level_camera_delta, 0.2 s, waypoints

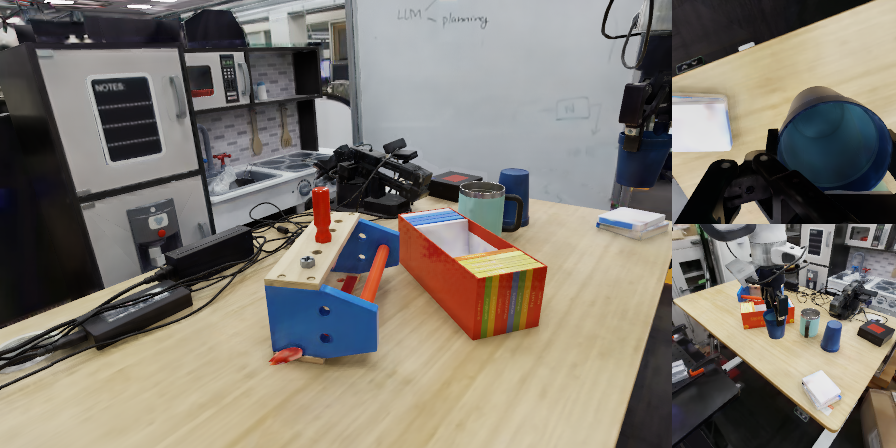R 496 146 679, 0 100 3, -88 1 -48, 73. Camera 360, -2 36 93, 100 5 0

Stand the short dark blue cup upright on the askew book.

R554539573496497500460
